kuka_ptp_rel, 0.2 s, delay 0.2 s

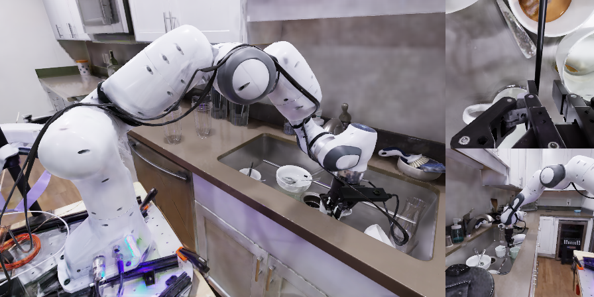R joints -23 56 1 -85 0 140 -76, 642 -266 -108, -2 1 -100, -81 59 2, 24. Camera -25 -493 480, 53 71 -47, 80 -60 -1

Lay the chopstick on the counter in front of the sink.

PTP_REL {A1 0.00, A2 0.00, A3 0.00, A4 -0.02, A5 0.01, A6 0.05, A7 -0.01}
GRIP(24.3)
